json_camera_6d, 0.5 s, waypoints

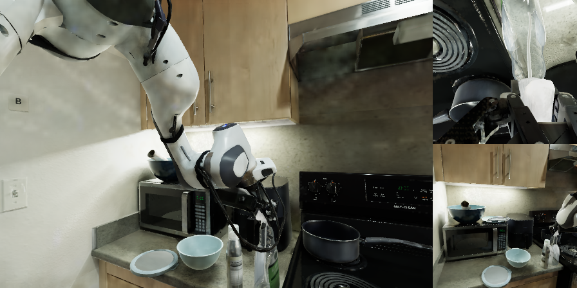R 158 246 674, 40 85 34, -68 3 73, 32. Camera 472, -2 -100 1
{"arm": {"position": [0.158, 0.246, 0.674], "rotation": [-0.617, 0.522, -0.589, -0.678, 0.028, 0.734], "gripper": 0.032}}

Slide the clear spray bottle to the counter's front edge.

{"arm": {"position": [0.154, 0.246, 0.666], "rotation": [-0.609, 0.534, -0.587, -0.683, 0.022, 0.730], "gripper": 0.000}}
